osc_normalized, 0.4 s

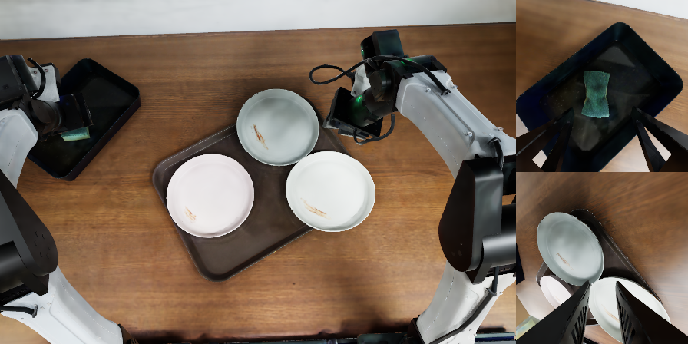R 433 -143 93, 16 33 -93, -24 -90 -36, 33. L 485 415 87, 52 13 -85, 25 -97 1, 77. Camera 69 26 789, 36 -1 -93, -4 -100 -1

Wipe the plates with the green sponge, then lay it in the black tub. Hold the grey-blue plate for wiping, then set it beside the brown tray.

[0.012, 0.019, -0.057, 0.000, 0.004, 0.000, 0.29, 0.045, 0.043, -0.060, 0.004, 0.005, -0.015, -0.63]
